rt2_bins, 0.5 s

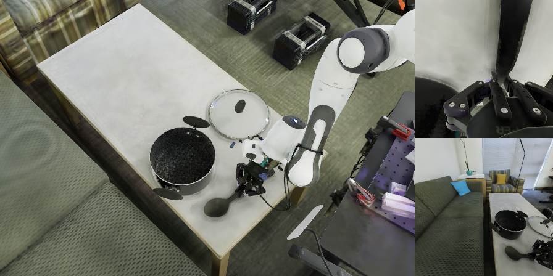R 470 172 19, 19 46 -87, -92 38 0, 19. Camera 233 704 1330, 30 -42 -86, -82 -57 0

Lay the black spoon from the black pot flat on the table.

0 128 128 128 128 128 128 255
